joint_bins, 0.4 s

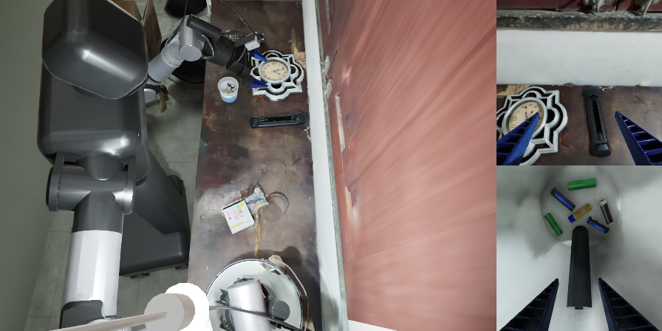R joints 15 -89 -14 -101 -96 87 -54, 204 -474 167, -10 10 -99, -53 -85 -3, 56. L joints -9 10 6 -138 16 83 91, 445 208 227, 82 -15 -55, -18 -98 0, 103. Camera 251 -472 1117, 7 37 -93, 98 -19 0

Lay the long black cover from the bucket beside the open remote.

102 127 157 137 127 133 127 135 128 128 128 128 128 128 128 255
